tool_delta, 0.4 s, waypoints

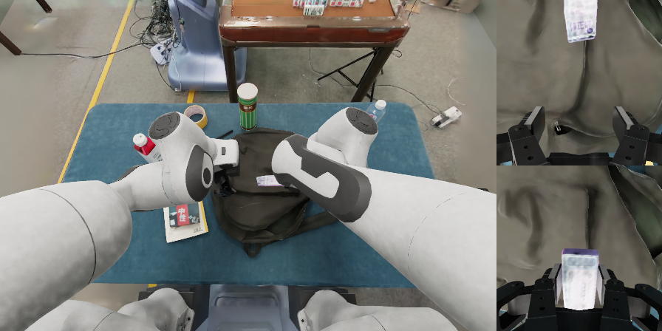R 103 691 253, -30 95 0, 1 0 -100, 32. L -69 693 251, 30 95 0, 3 0 -100, 62. Camera 851, -2 92 40, 100 2 0

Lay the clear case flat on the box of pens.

R449500514500499499469 L500500500500500500501
